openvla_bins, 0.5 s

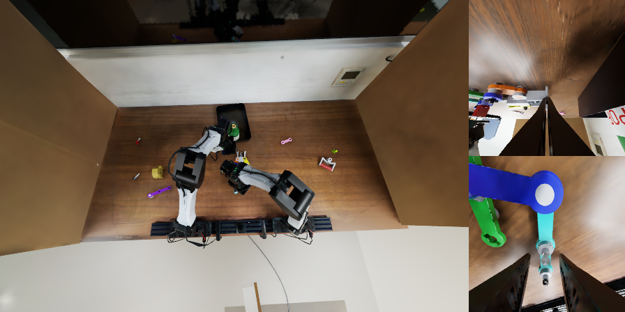R 21 172 893, -1 47 88, 77 56 -29, 42. L 8 -30 949, 50 33 80, 2 -93 37, 3. Camera 910, -1 -37 -93

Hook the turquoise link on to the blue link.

128 128 126 129 127 128 113 126 128 129 128 128 129 60
